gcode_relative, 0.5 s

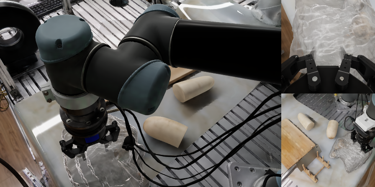R 404 304 108, 0 1 -100, -28 -96 -1, 56. Camera 138 395 709, 44 -41 -80, -65 -76 3

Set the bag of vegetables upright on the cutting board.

G91 G1 X0.4 Y-0.2 Z-1.9 A-0.1 B0.1 C0.0 S16.5
